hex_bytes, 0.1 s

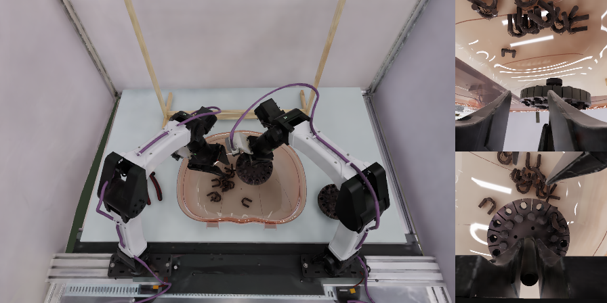R 50 802 454, -59 81 -3, -23 -13 96, 15. L -47 841 449, 28 96 -7, 28 -1 96, 43. Camera 976, -3 85 52, 100 4 0

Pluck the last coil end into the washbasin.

7F77F58038327F4795FFF7DF7FB8018067EA804813
